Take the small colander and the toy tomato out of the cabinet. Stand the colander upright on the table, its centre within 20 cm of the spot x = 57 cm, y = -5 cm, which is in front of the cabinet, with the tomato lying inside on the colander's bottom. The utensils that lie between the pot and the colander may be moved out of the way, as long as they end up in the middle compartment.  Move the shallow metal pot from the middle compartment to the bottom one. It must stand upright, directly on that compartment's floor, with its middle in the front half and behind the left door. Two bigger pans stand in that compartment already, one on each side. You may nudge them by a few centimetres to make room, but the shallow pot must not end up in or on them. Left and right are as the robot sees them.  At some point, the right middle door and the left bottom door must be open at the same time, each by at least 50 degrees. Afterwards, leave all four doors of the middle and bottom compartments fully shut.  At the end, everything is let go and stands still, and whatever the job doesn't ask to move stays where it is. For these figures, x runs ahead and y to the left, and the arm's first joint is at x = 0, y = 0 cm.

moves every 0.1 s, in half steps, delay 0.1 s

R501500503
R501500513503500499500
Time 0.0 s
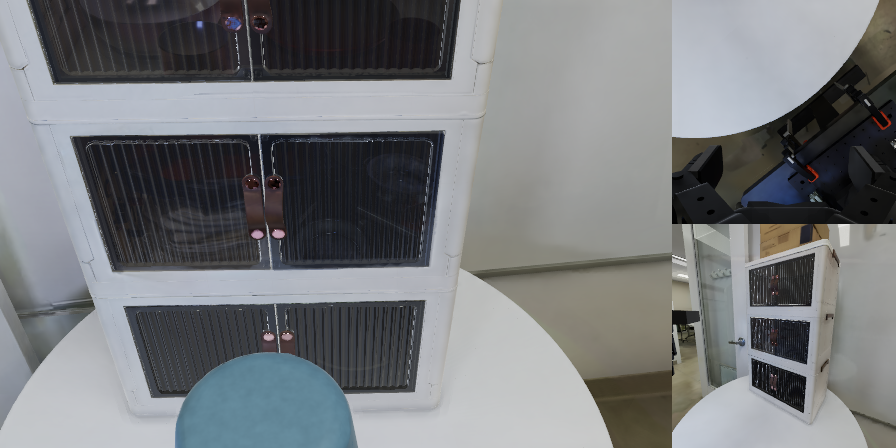C542 R491640290500600498585499447085

R501502527506500502500
R502502543511498502500
R503504556513498502500
R504504568516496501500
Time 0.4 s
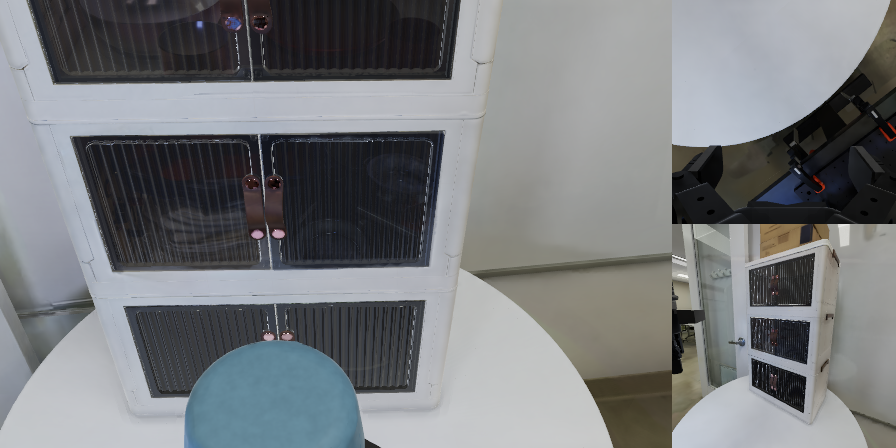C542 R491640295500600503585502447085

R504504580519496504500
R504504590521496505500
R506502598525496505500
R506502605527494504500
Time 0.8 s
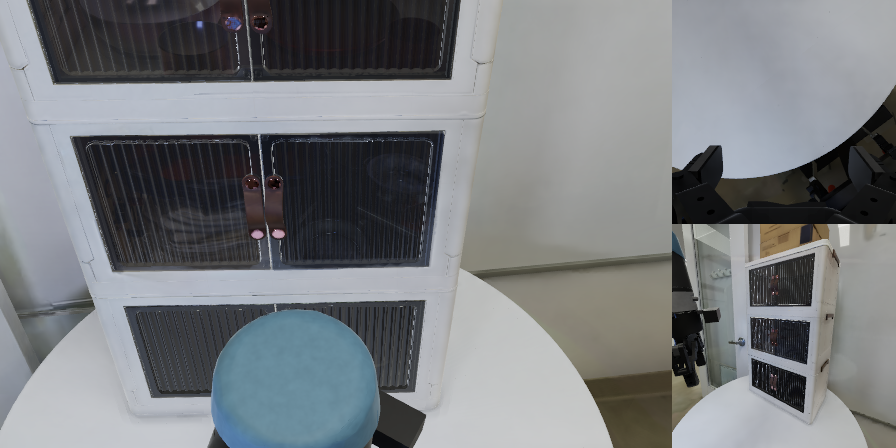C542 R492640310498599516586510450085

R507500611529492503500
R506500615530492501500
R507498618535492502500
R507496618535490502500
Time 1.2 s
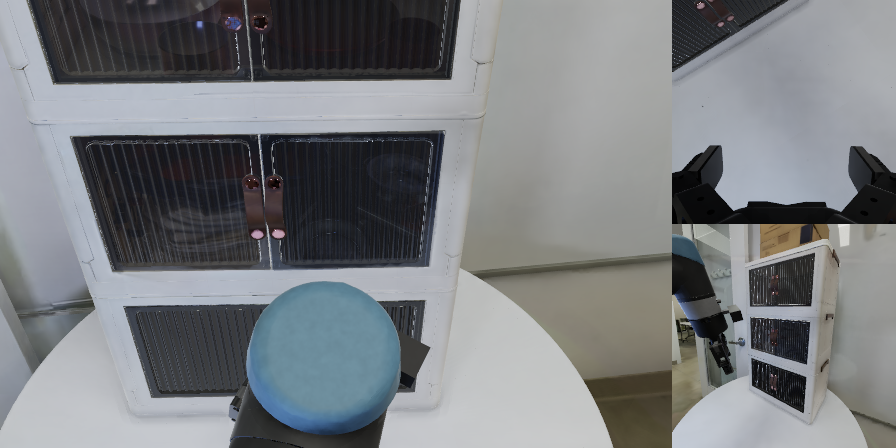C542 R494640331495594535588520457085

R506494615535488502500
R506494613536488500500
R505492610539488500500
R503492606540488498500
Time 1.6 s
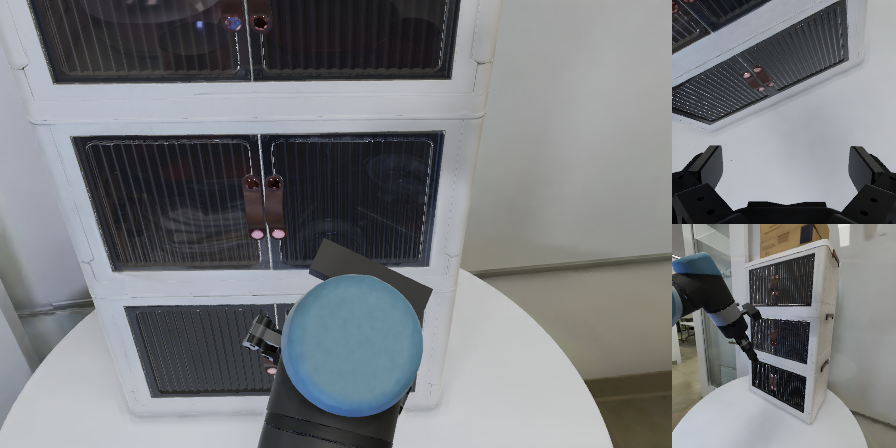C542 R495637353492582556591530470085

R501492598538486497500
R500492589538486497500
R498492581538484494500
R497492573538484494500
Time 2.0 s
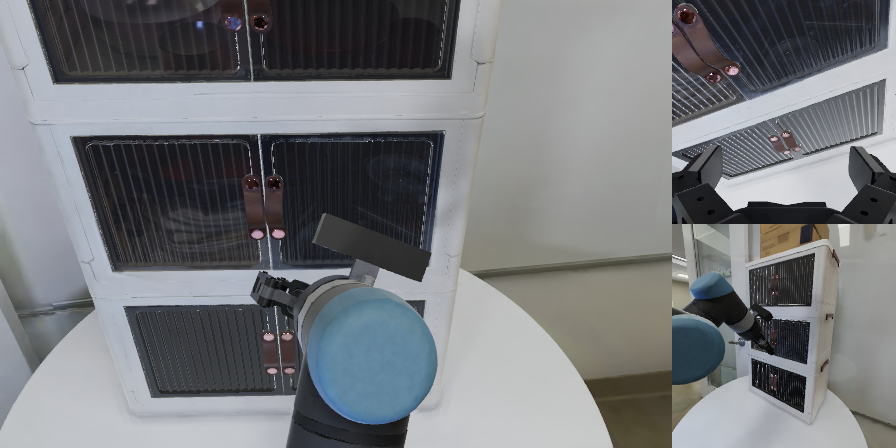C542 R495635371487566574593534486085

R495494564539484493500
R494494554538486494500
R491496545537486491500
R489500534536486490500
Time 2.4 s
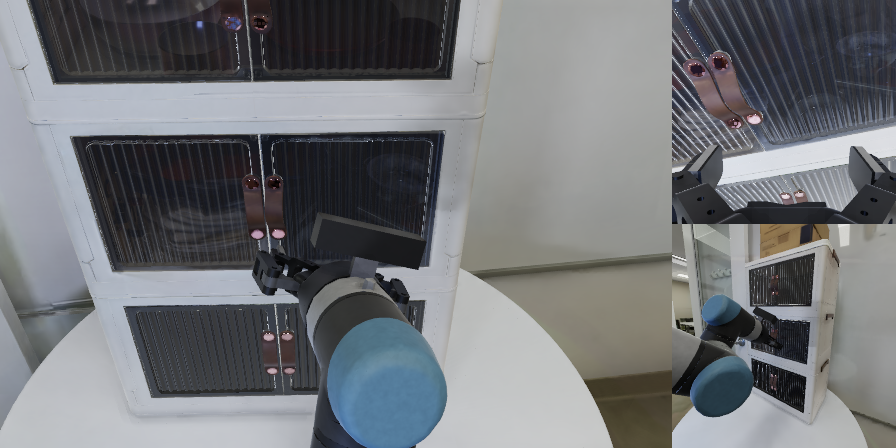C542 R493632382482546587595531504085

R488502525534486489500
R488504518531486490500
R487506513530486489500
R487508505530486489500
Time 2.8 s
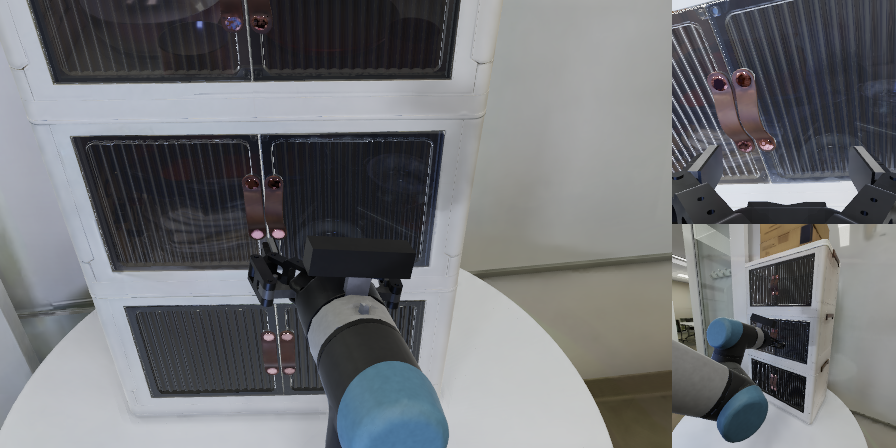C542 R491632387476527593596522518085

R486510500528488490500
R486512495526490491500
R485514494521492490500
R487514491518492491500
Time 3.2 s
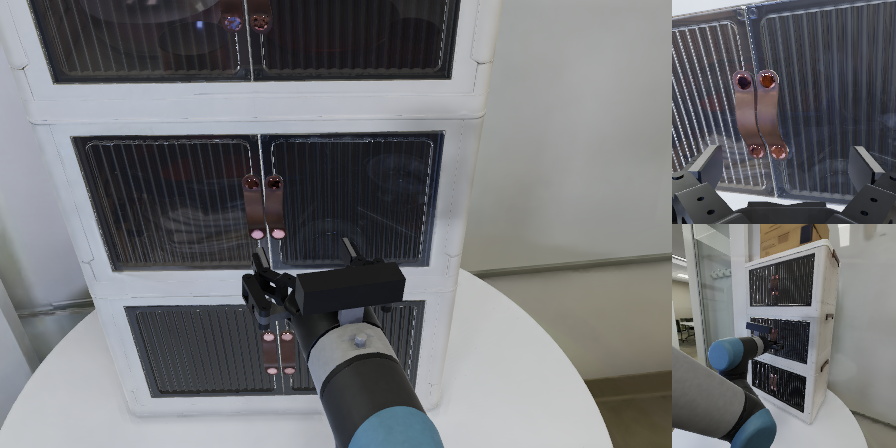C542 R488633386470512595595511528085

R487514491517492492500
R490512490514494493500
R491512492512496493500
R495510494508496496500
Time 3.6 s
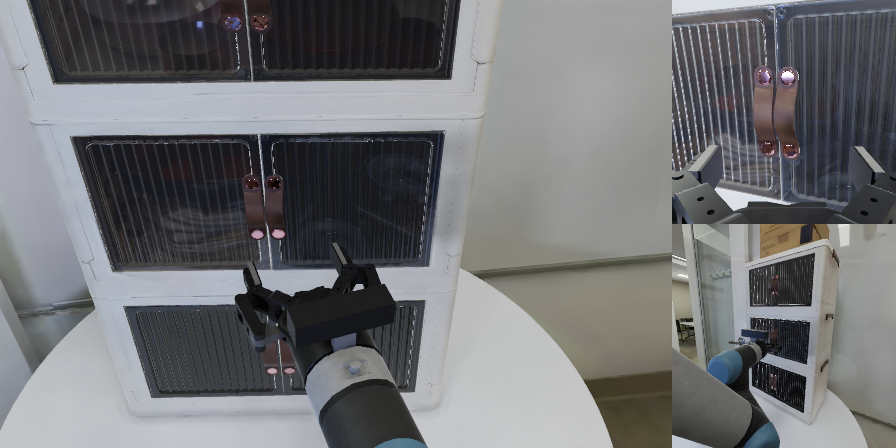C542 R486634385467503594594503533085

R496510495
R499508497
R501506498
R500506500
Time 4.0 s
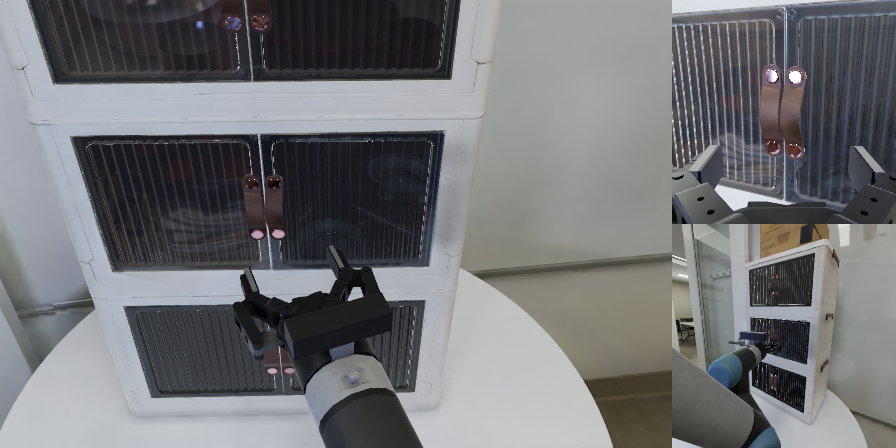C542 R485635384465500594594500535085

R500506500
R500506500
R500504500
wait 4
R496496509500498500460
R491492520500494500460
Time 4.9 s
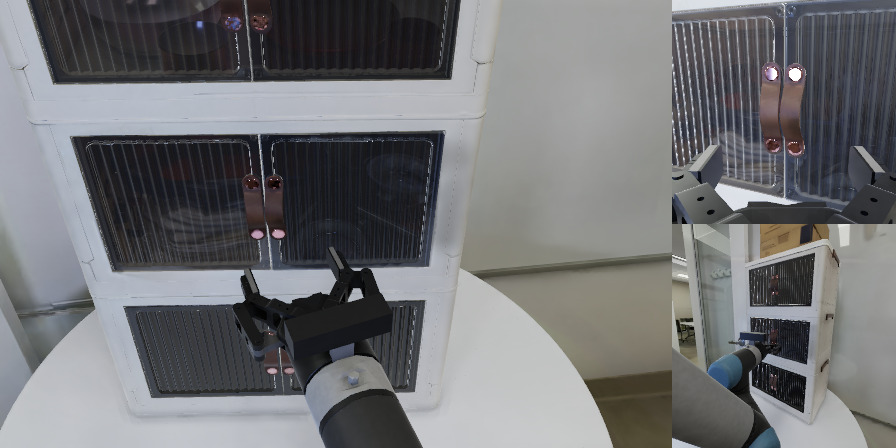C542 R485635384465501594594501535085

R486488527500492500460
R485488529500490500471
R484486528501490498486
R484486528501490498500
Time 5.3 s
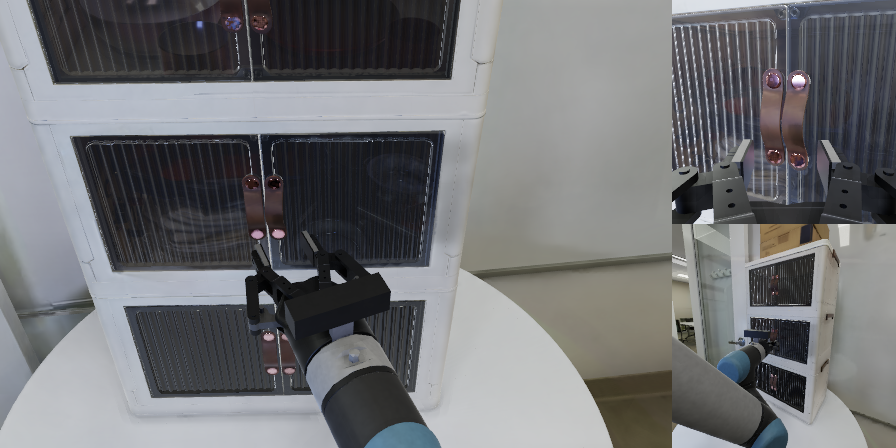C542 R483634389461501592592501539042

R488488518
R491492520
R490494525
R490494525
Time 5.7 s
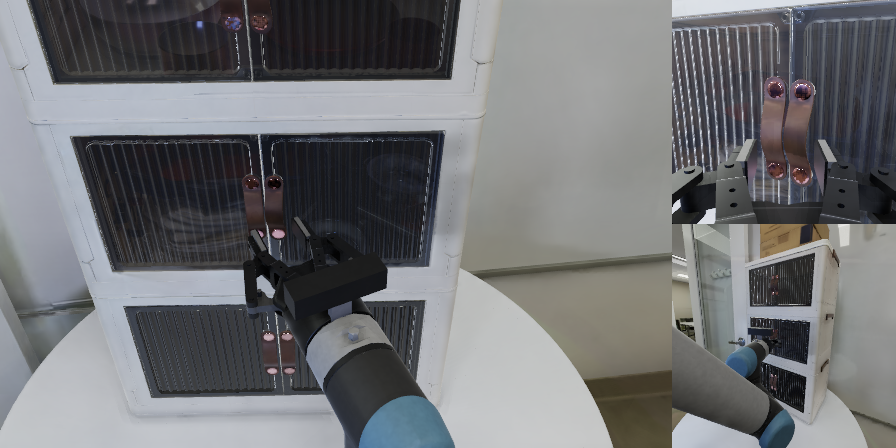C542 R481632393458501591591500542040

R493496522
R494496520
R490496515
R486496507
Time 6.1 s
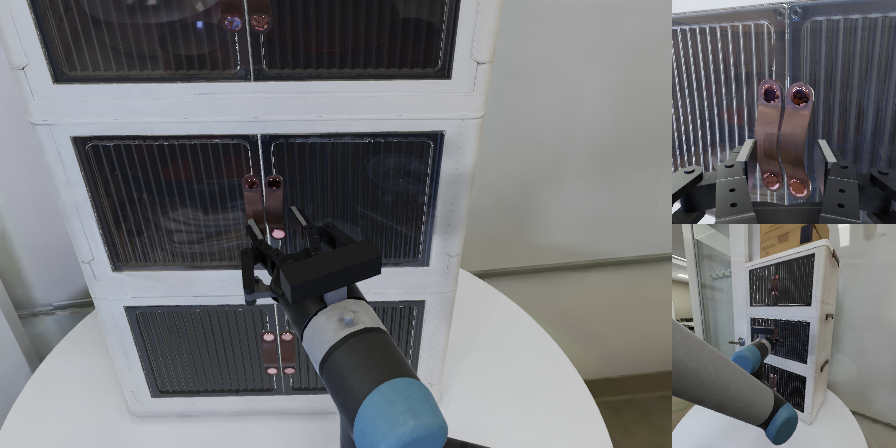C542 R480632396458501591591500542040

R484498502
R484498502
R490496493
R494496484
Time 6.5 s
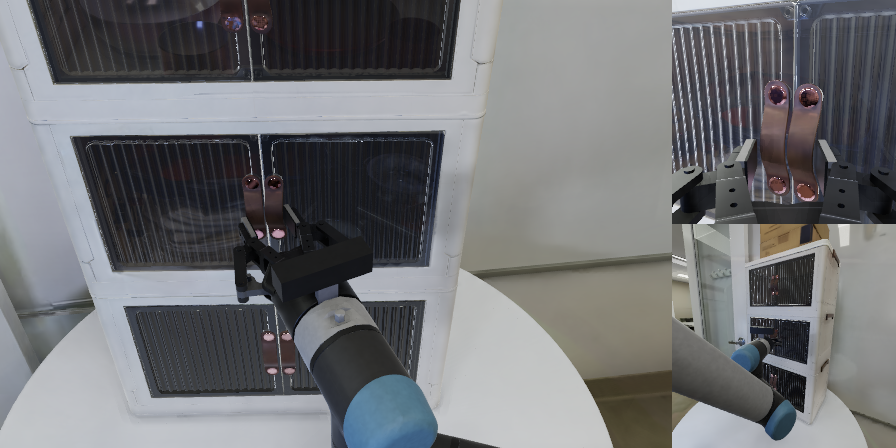C542 R479632397458501591591500542040

R495496472
R497496469
R499496466
R499496466
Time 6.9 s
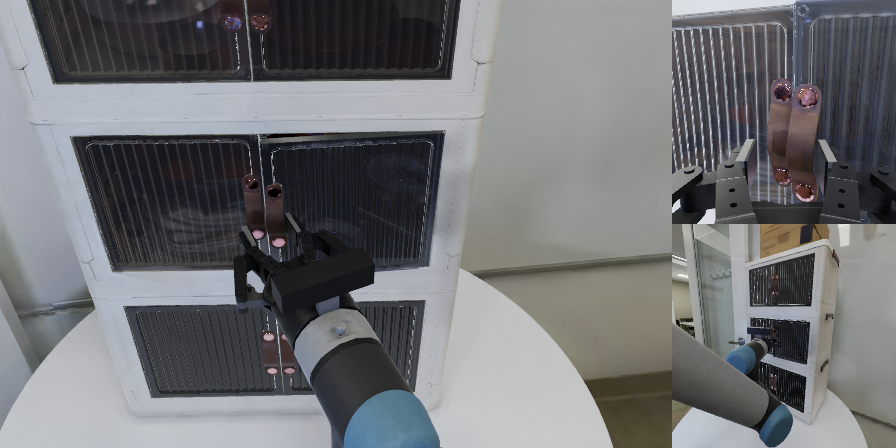C542 R479632393458501591591500542040

R499496463
R497496469
R500496468
R501496470
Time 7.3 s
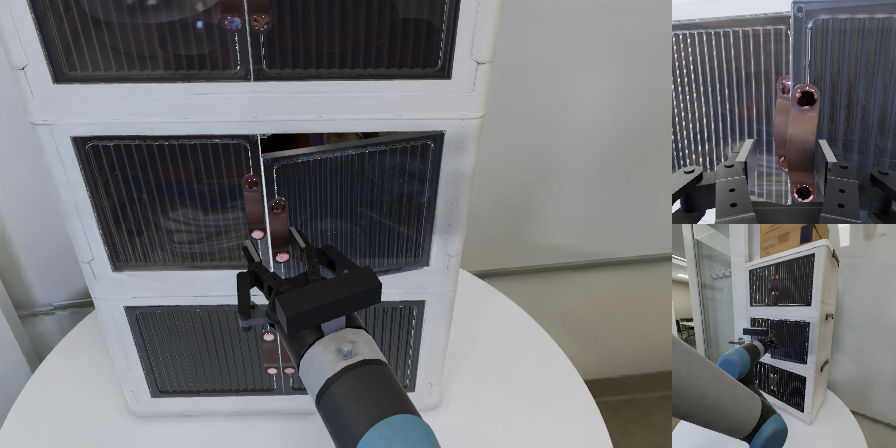C542 R481632387459501591591500541040

R502494465
R504494466
R504494466
R501494470
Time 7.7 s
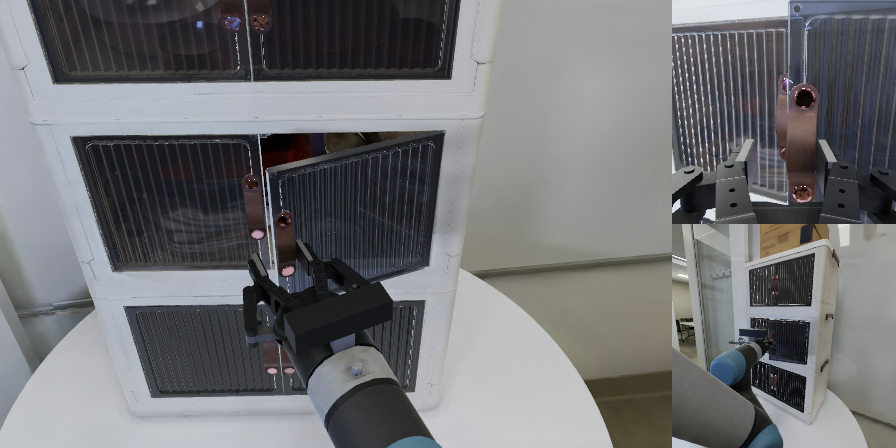C542 R483632382459501591591500541040

R503494471
R506494470
R508494467
R508494467
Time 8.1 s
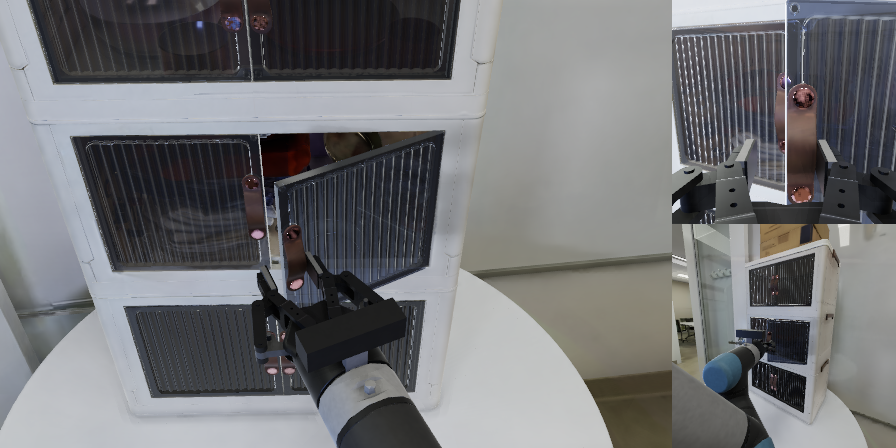C542 R485632377459501591591501541040

R512494472
R516494477
R519494479
R514494483
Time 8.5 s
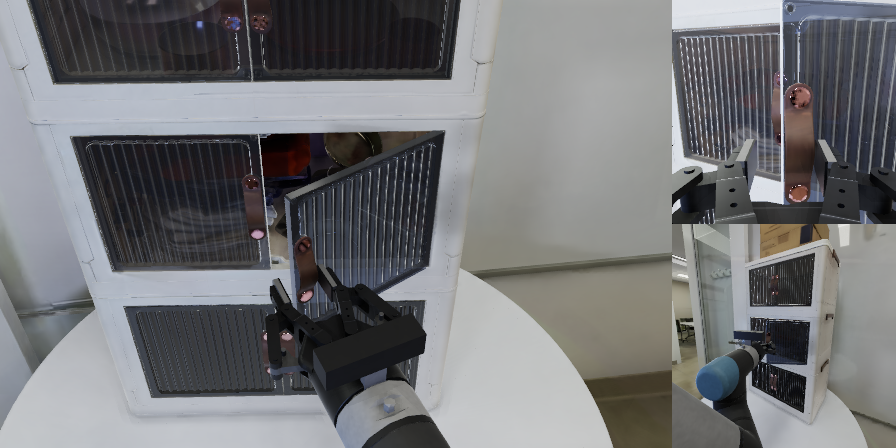C542 R489632373458501591591501542040

R515490486500502500500
R518484488500506500500
R522466489497520498500
R520450489492534497500
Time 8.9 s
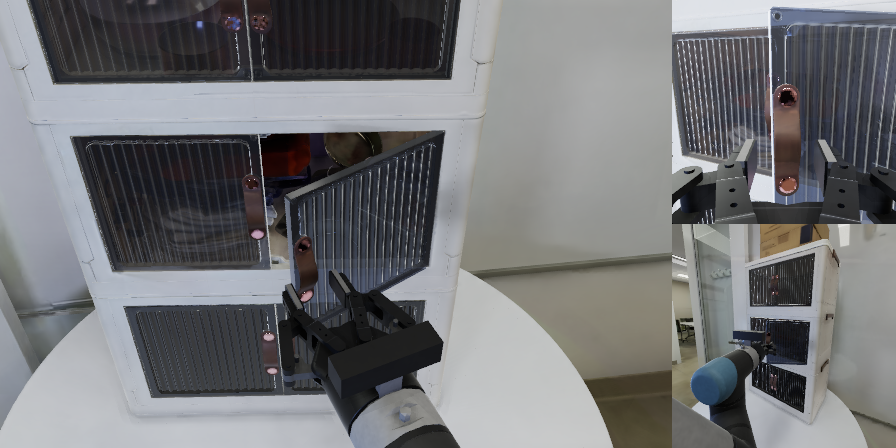C542 R493631371461502592592501539040

R515438489486542495500
R514438490486542495500
R505436496482538495500
R498436499478534497500
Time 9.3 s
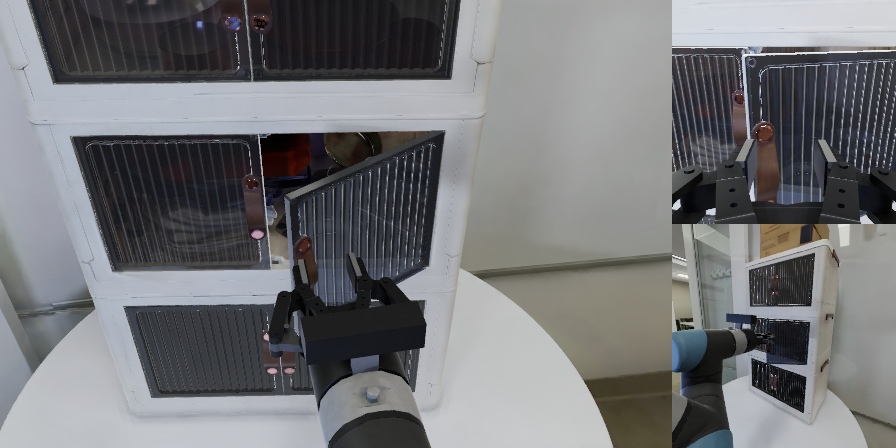C542 R496622370485511598599501515040

R489432502471530500500
R488430504468528500500
R486428507468528500500
R487428505468526500500
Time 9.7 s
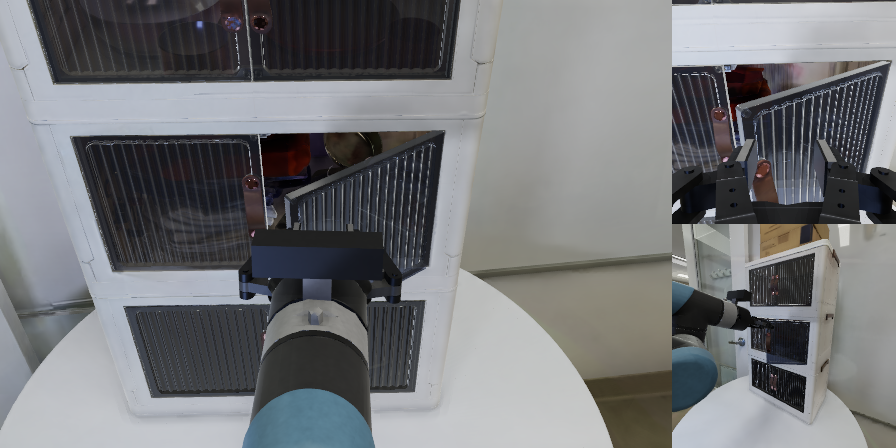C542 R495612371504531595600502495040

R489442505476520500500
R492456502483514500500
R494474501496508499500
R496480499
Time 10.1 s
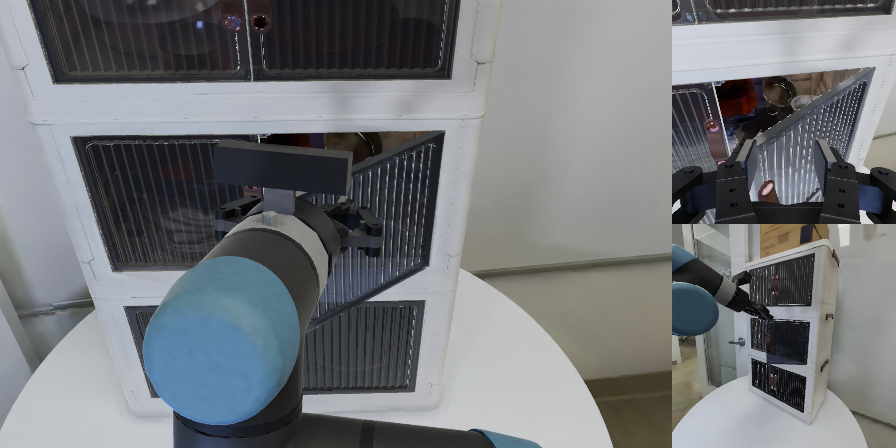C542 R493604372515545588599500483040

R498488499
R498492499
R498492499
R498494499
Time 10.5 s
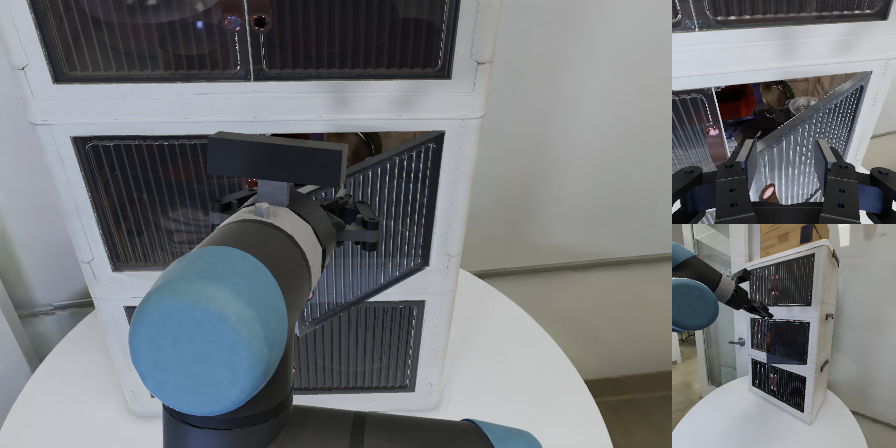C542 R493603372516545588598500482040

R498494499
R498496499
hold
hold
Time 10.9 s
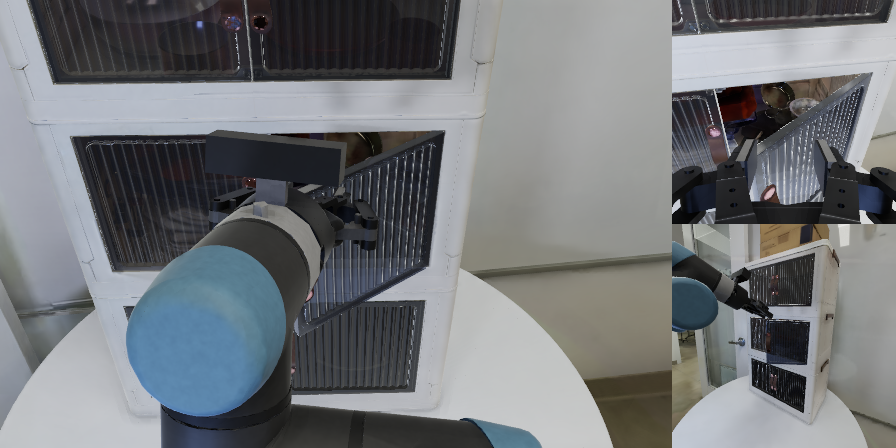C542 R493602372516544588598500482040

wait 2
R496498509492498502500
R491496520486496503500
R487494530482496502500
R486496531482496502500
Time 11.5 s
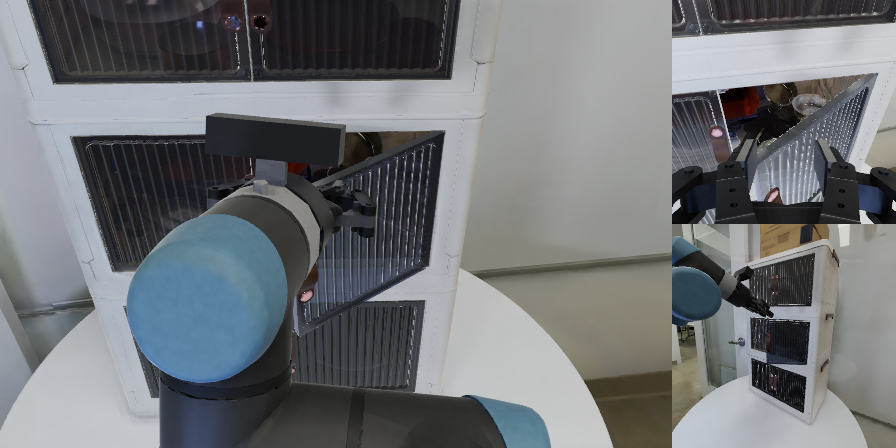C542 R492601374515549586599500483040

R487498530482498502500
R488498528483496503500
R487500530483496503500
R487500530482496502500
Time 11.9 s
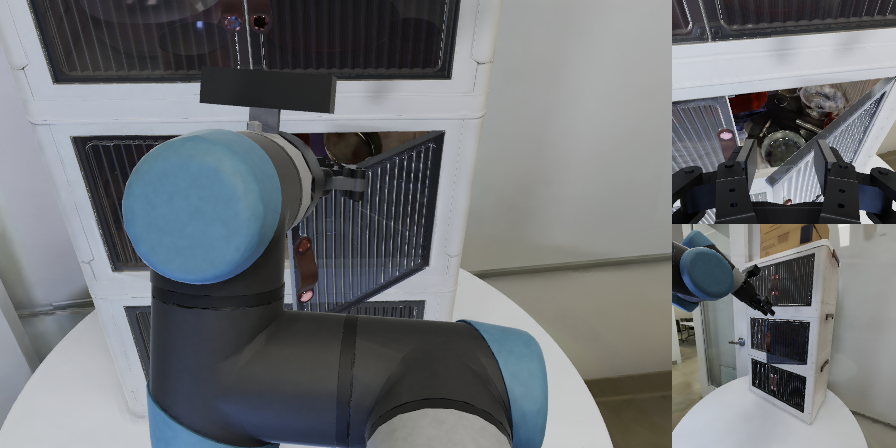C542 R490600379512558580599500485040

R486500531482498502500
R487500530482498502500
R489502531482496502500
R489502531482496502500
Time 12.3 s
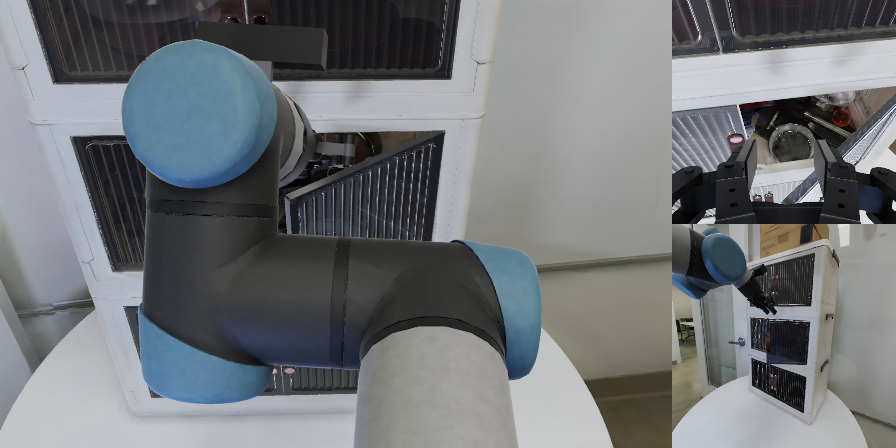C542 R487598384510567574599500486040

R487502530481496504500
R486502531481496504500
R487502530482496502500
R488512525484496502500
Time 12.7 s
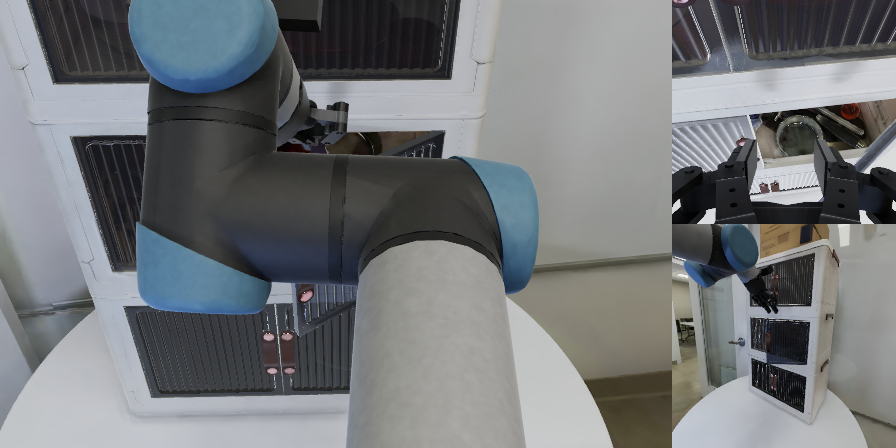C542 R485598389507575566599500489040

R492522519487498501500
R496532509492498502500
R499536504
R501540498
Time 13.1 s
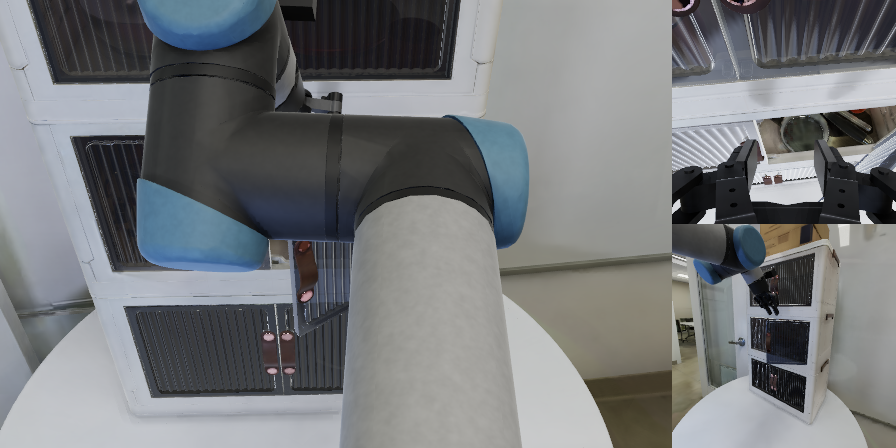C542 R484600392506579561600500490040

R504540498
R505538496
R504526498
R508518488
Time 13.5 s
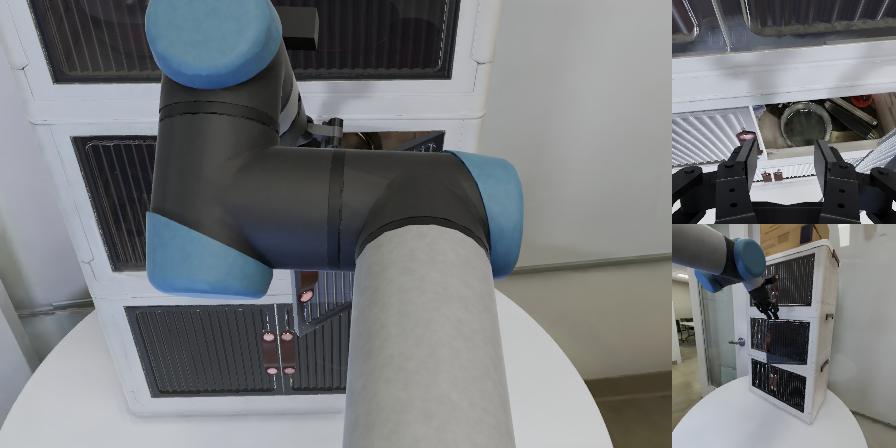C542 R484606392506579561600500490040

R514512480
R518512474
R520510475500502500500
R521506473
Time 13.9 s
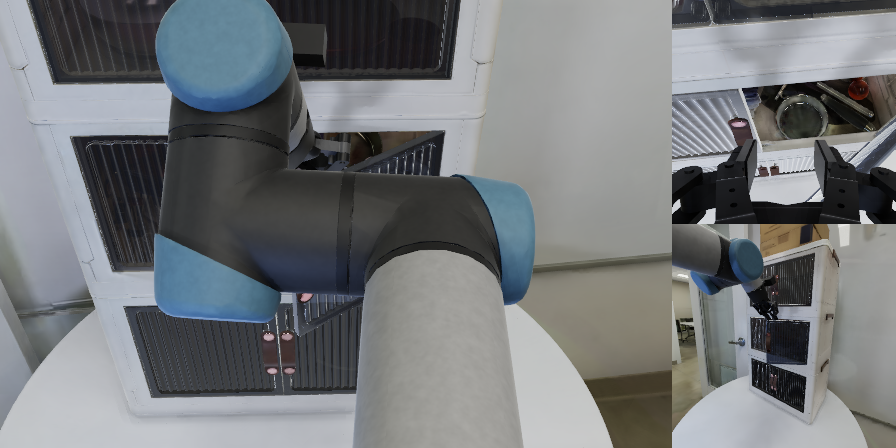C542 R486608388506579561600500490040

R522506471
R522504471
R521506473
R521504473
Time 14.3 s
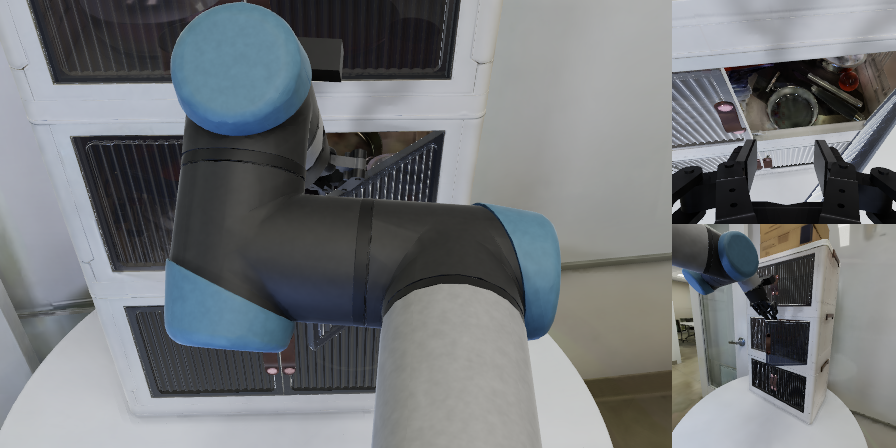C542 R490608383507579561599500489040

R521506473500502500500
R522506474
R524506475
R527504478
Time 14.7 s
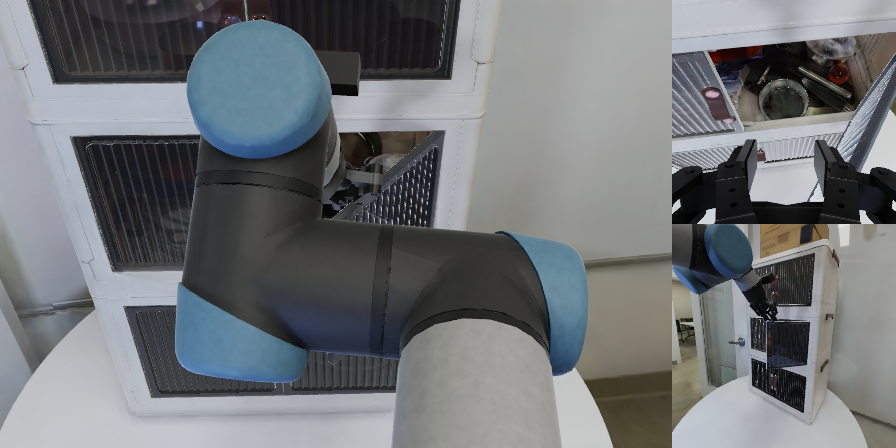C542 R493609379507579561599500488040

R529504479
R528504480
R529506479499502502500
R528506480
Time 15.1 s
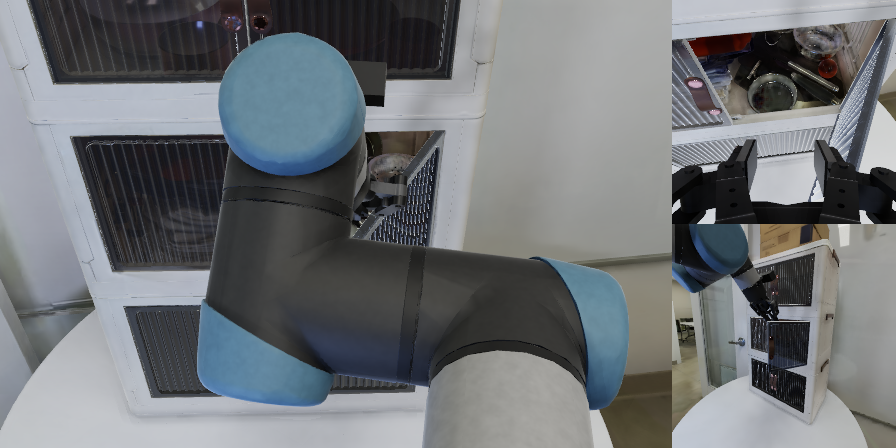C542 R498608375507579561599500488040

R529506479
R528504480
R530506481498502499500
R531506487
